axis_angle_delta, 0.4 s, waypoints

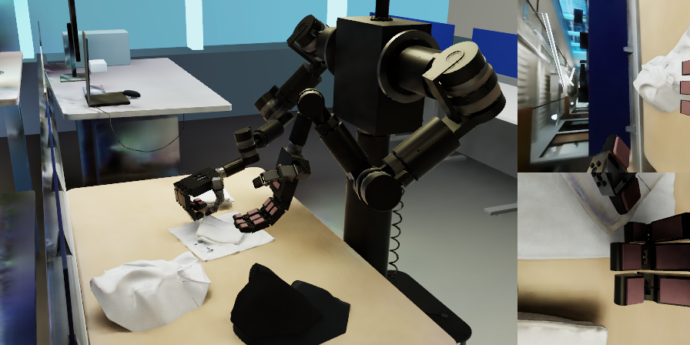R 548 -281 39, 30 83 -48, 71 -53 -47, 0, tips -19 94 158, -27 111 140, -29 102 91, -27 124 70. L 533 237 341, 56 74 -36, -47 65 60, 113, tips -31 -93 164, 44 -213 209, 40 -239 184, 37 -257 151. Camera 1034 1673 948, -32 -88 -34, -94 34 0

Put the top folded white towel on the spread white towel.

right position: 0.0 0.0 0.0; rotation: 0.07 0.05 1.00 0.5; gripper: 4.0; thumb: -0.4 -0.1 0.1; index: -0.7 2.4 2.3; middle: -0.8 5.0 4.4; ring: -0.6 5.0 4.1
left position: 0.0 0.0 0.0; gripper: 11.3; thumb: 0.1 0.0 0.0; index: 0.0 0.0 0.0; middle: 0.0 0.0 0.0
